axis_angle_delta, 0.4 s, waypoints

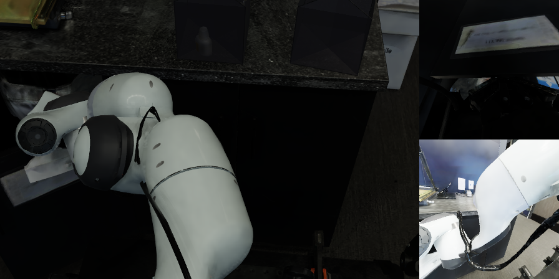R 636 546 194, 61 35 -71, -52 85 -3, 0. Camera -194 -9 1245, 63 11 -77, 15 -99 -1

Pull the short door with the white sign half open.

position: -5.6 -3.2 -0.2; rotation: -0.31 0.68 0.66 7.7; gripper: 0.0
